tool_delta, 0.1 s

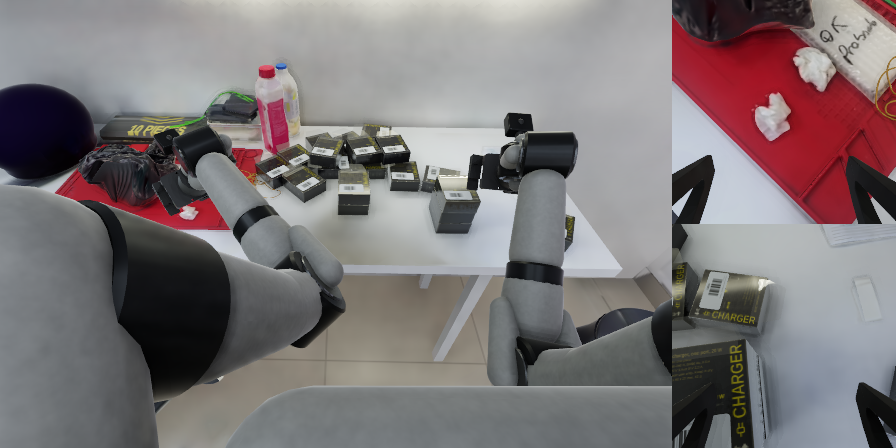R 331 430 549, 10 70 70, 99 0 -15, 90. L -307 467 541, -43 76 48, 75 1 67, 84. Base. Camera 562, 0 72 70, 100 0 0

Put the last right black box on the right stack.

R501526497495500505501 L500500500500500500501 B500500500
